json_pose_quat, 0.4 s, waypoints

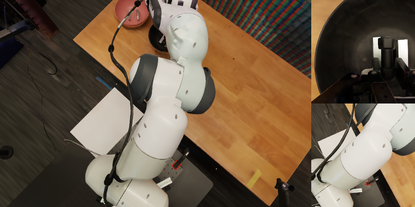R 554 352 45, -28 -8 -96, -21 98 -3, 21. Camera 139 22 1006, 14 14 -98, 71 -71 0
{"arm": {"position": [0.554, 0.352, 0.045], "rotation": [0.144, 0.101, -0.984, 0.028], "gripper": 0.021}}

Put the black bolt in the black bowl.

{"arm": {"position": [0.557, 0.360, 0.043], "rotation": [0.139, 0.116, -0.983, 0.018], "gripper": 0.034}}
